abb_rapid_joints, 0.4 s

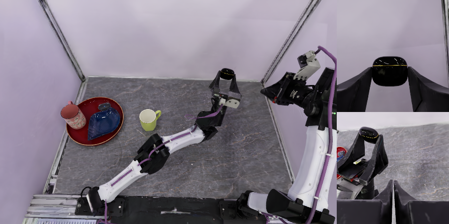R joints -21 78 106 -58 -37 4, 333 -310 418, 85 35 -40, 20 -91 -37, 0. L joints -58 154 136 69 -28 41, 438 -201 374, 69 -22 69, -18 -97 -13, 54. Camera -101 24 939, 54 0 -84, 2 -100 1
T_ROB_R: MoveAbsJ [-20.7,78.5,106.0,-58.4,-37.5,3.9], vmax, fine, tool0;
T_ROB_R: g_MoveTo 0.0;
T_ROB_L: MoveAbsJ [-57.7,154.1,135.8,69.4,-27.5,40.8], vmax, fine, tool0;
T_ROB_L: g_MoveTo 54.2;

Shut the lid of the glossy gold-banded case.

T_ROB_R: MoveAbsJ [-21.2,76.9,105.1,-55.3,-38.9,3.0], vmax, fine, tool0;
T_ROB_L: MoveAbsJ [-52.6,153.2,134.2,57.6,-28.0,33.2], vmax, fine, tool0;
T_ROB_L: g_MoveTo 30.9;
